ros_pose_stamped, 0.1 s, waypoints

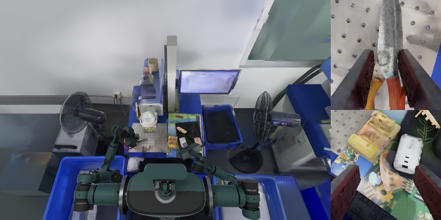R 375 -120 229, 54 32 -78, 50 -86 0, 48. L 451 238 180, 11 -40 -91, -96 -28 0, 21. Camera -126 -17 1490, 55 2 -83, 1 -100 -2
right_pose: {position: {x: 0.3751, y: -0.1200, z: 0.2290}, orientation: {x: -0.910, y: -0.245, z: -0.323, w: 0.089}}
right_gripper: {position: 0.0480}
left_pose: {position: {x: 0.4515, y: 0.2383, z: 0.1796}, orientation: {x: 0.780, y: -0.588, z: 0.170, w: 0.129}}
left_gripper: {position: 0.0206}

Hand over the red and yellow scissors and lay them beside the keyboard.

right_pose: {position: {x: 0.3631, y: -0.0182, z: 0.2231}, orientation: {x: -0.885, y: -0.312, z: -0.326, w: 0.115}}
right_gripper: {position: 0.0474}
left_pose: {position: {x: 0.4156, y: 0.2164, z: 0.1866}, orientation: {x: 0.606, y: -0.766, z: 0.133, w: 0.170}}
left_gripper: {position: 0.0000}
